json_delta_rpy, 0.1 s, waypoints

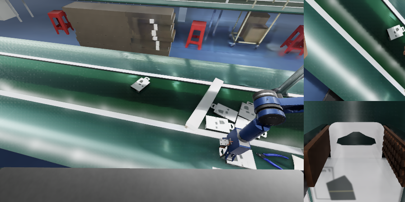R 223 -357 39, 0 0 -100, 97 -23 0, 43. L 282 482 678, 56 0 -83, 46 -83 31, 75. Base. Camera 23 -1 684, 64 0 -77, 1 -100 0

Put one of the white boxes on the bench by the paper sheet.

{"right": {"position": {"x": 0.4, "y": -0.4, "z": -8.3}, "rotation": {"roll": -0.3, "pitch": -0.2, "yaw": 0.4}, "grip": 0.52}, "left": {"position": {"x": 0.2, "y": -0.1, "z": 0.2}, "rotation": {"roll": -0.2, "pitch": 0.1, "yaw": -0.1}}, "base": {"forward": -0.4, "left": 0.0, "turn_left": 0.0}}
